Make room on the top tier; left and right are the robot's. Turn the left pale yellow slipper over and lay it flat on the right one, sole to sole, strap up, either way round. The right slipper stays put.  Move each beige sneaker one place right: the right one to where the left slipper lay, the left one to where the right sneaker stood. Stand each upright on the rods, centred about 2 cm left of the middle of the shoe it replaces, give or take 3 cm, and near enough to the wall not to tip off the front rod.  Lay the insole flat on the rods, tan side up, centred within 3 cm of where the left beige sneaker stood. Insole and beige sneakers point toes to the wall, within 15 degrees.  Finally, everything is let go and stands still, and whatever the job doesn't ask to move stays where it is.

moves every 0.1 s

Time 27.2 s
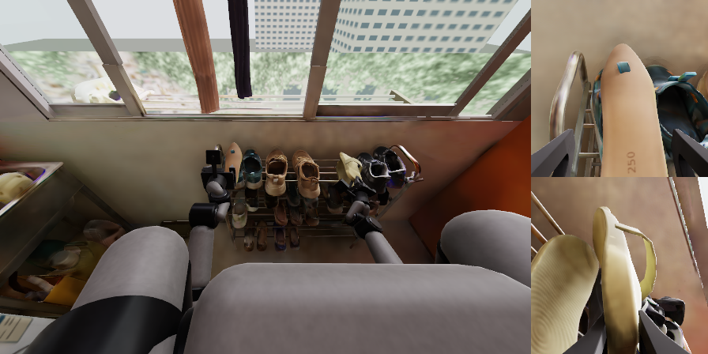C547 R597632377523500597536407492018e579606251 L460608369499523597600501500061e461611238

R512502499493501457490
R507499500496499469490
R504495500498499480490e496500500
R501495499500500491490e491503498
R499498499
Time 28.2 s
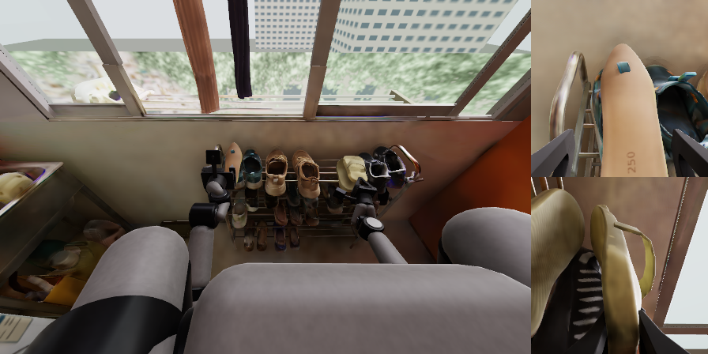C547 R600633377523498597496400499018e581604252 L460608369499523597600501500061e461611238

R498497500
R499498500
R499498500
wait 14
R501498500501499500490
R502498500502498501490
R503503500
R504506500e487504503
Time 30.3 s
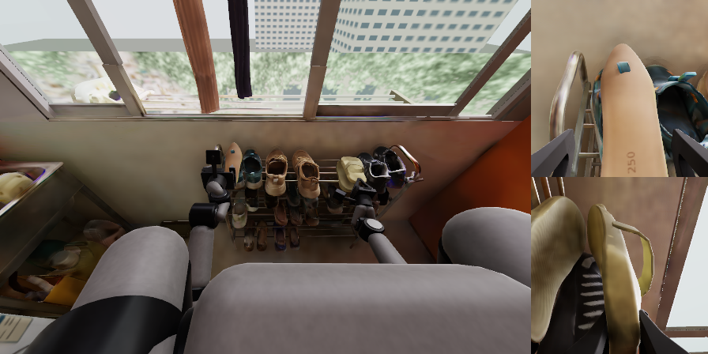C547 R600635377521497598497400497018e581604253 L460608369499523597600501500061e461611238

R503502501500500500514e488503502
hold
hold
R502500500499500500493
R502500500499500500491
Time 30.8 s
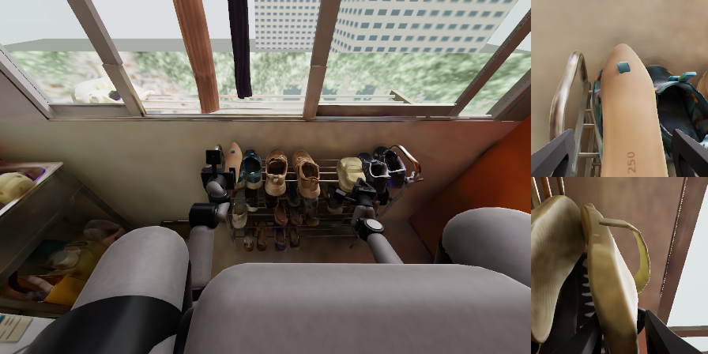C547 R600635377520496598498400497025e578606253 L460608369499523597600501500061e461611238

R502500500499500499494
hold
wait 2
R501505500498500500500
R501512500497500501500
R500516500495500501500
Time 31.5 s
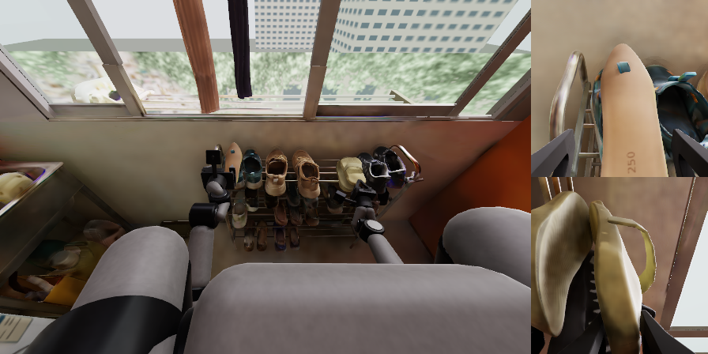C547 R601638377521499598497400500022e578605253 L460608369499523597600501500061e461611238

R498515499494500501500e489503501
R497509501485500504509e493504488
R497505501475501507509
R497497500472500507515
R502494498473501505511
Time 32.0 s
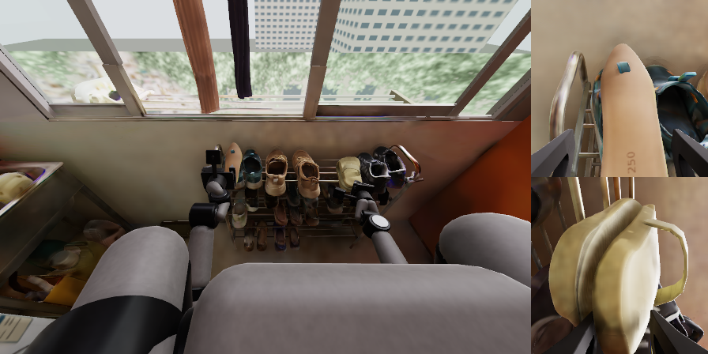C547 R599642377519536592505407535036e578606248 L460608369499523597600501500061e461611238

R501496493483501503509
R498499488494500501500
R496507481
R497511477
R494499476499502502500
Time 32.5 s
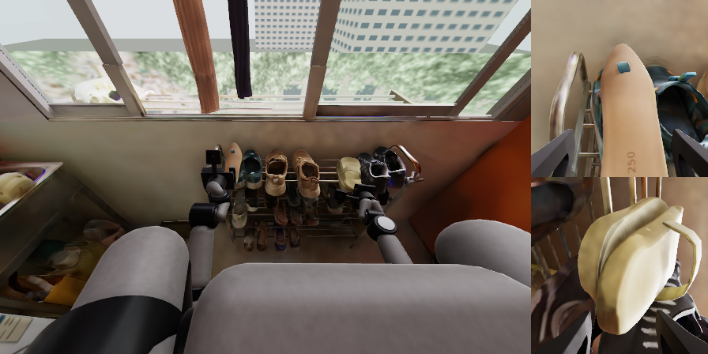C547 R598643372518545587506411545041e580606242 L460608369499523597600501500061e461611238

R494490474499502503500
R492470481495506514500
R492457488490510524500
R482449500492513529500e487504510
R473457505493514530500e484505523
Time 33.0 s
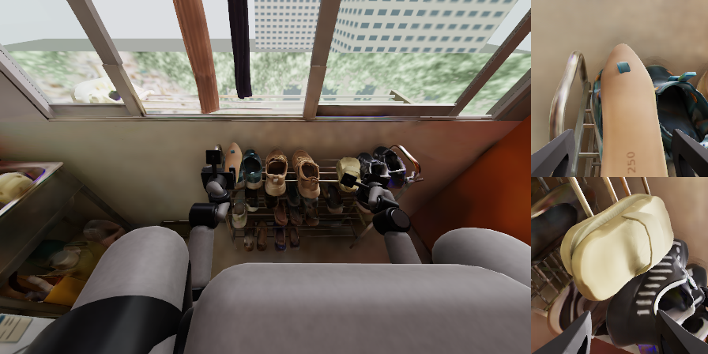C547 R593625365514560579541424551041e575608238 L460608369499523597600501500061e461611238

R457475511491515532500
R447483515491517532500
R443484519491518531500
R446485519491519530500
R445491519490516525500
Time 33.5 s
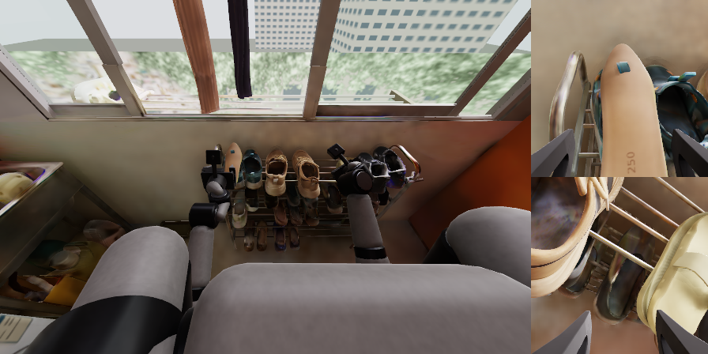C547 R569620371500577564585467540041e561608260 L460608369499523597600501500061e461611238

R442495519490513521500
R442501518488511517500
R442503518487510515500
R452500515490507511500e462478533
R463497512494505508500e461482522
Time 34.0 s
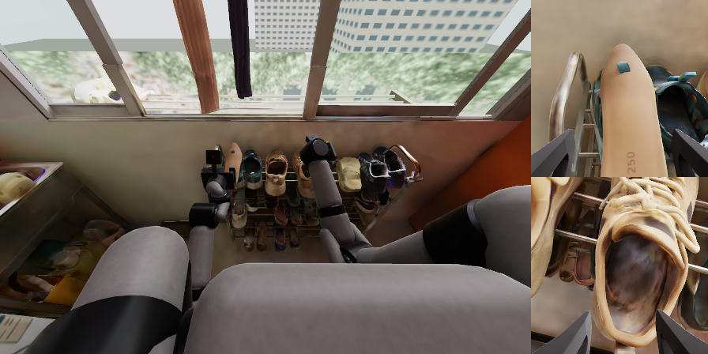C547 R544622379491587549596495527041e548599281 L460608369499523597600501500061e461611238

R477498505497503506500
R492500501498501503500
hold
hold
hold
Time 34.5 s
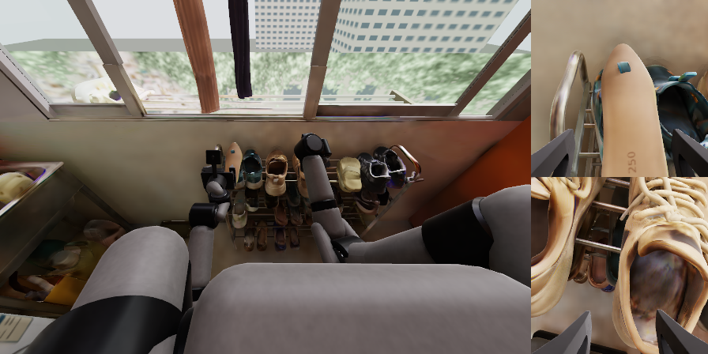C547 R541622380488587547597499526041e544597283 L460608369499523597600501500061e461611238

hold
hold
hold
hold
R499506503496501499500
R498514506492501498500
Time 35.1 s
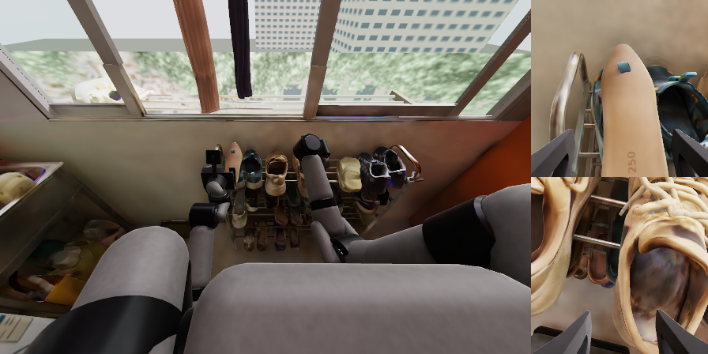C547 R541623380489589545597499525041e544596284 L460608369499523597600501500061e461611238

R497521510490500498500
R496524513490500498500e470478517
R496522513494499498500e466481511
R491518511
R492512509
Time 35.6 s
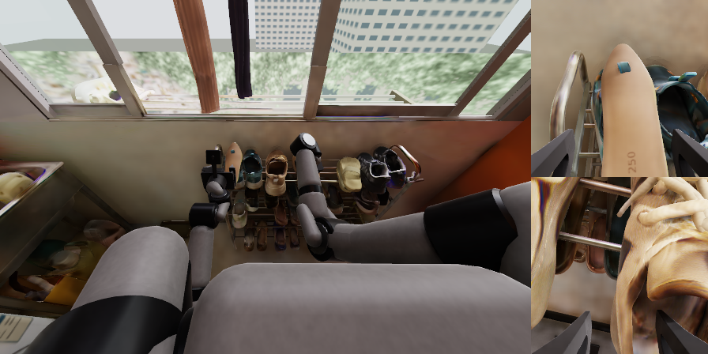C547 R540636385491594532597501525041e533589290 L460608369499523597600501500061e461611238

R496512505
R499506503500500499460
R499500502501500499460
R499497502501500499472
R498497502501500500489
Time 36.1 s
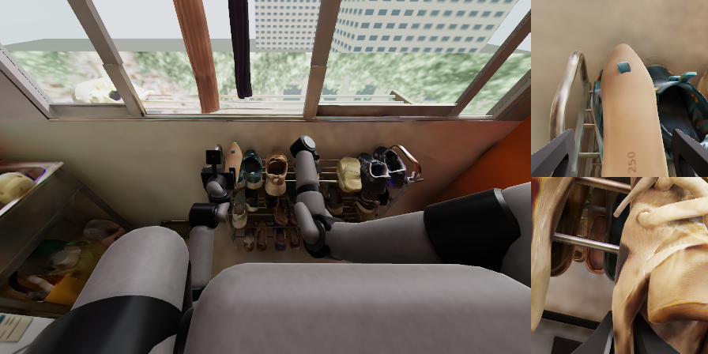C547 R539640385491595531597501524011e531588291 L460608369499523597600501500061e461611238

R499497502501500500489
R499496502501499500489
R499497502
R499497502
R499498501
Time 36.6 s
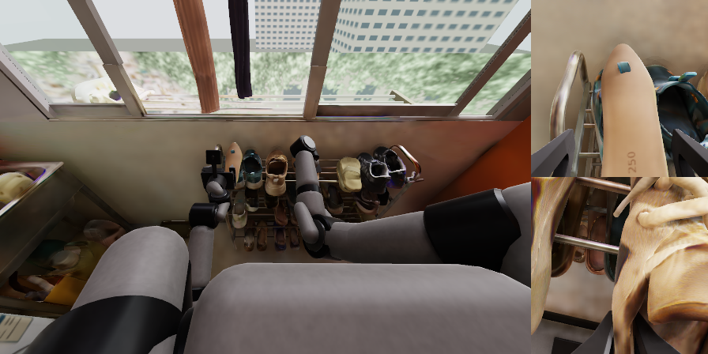C547 R539640385491594532597501524011e531588291 L460608369499523597600501500061e461611238

R499498501
R500498501
hold
hold
hold
hold
hold
hold
hold
R500498500
R500498500
R500498500
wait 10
R500491499
R500484499
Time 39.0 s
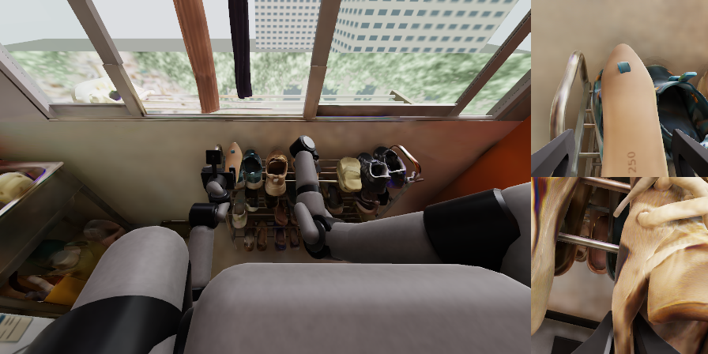C547 R538639385490595531597501525011e532588291 L460608369499523597600501500061e461611238

R509476502501502500490
R521470507502504499490
R539476512502507498490
R550485515502508499490
R550496513501508499490
